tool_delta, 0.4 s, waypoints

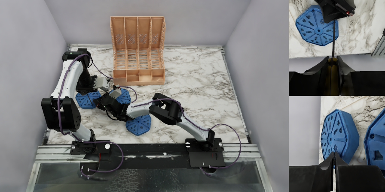R -253 923 474, -63 33 70, 52 85 6, 0. L -283 797 457, 5 100 -6, -1 -6 -100, 17. Camera 967, 3 88 48, 100 -3 0

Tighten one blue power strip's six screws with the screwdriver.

R498506500497499498500 L497516473513500490483
